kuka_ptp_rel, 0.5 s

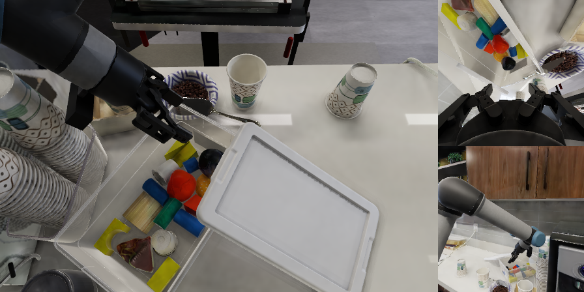R joints -212 -68 97 -99 -58 33, 586 -49 170, 3 61 -79, -94 -25 -23, 85. Camera 848 20 579, -45 -1 -89, 0 100 -1

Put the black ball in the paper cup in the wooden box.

PTP_REL {A1 1.28, A2 1.92, A3 -2.09, A4 0.17, A5 -2.05, A6 -0.24}
GRIP(85.0)
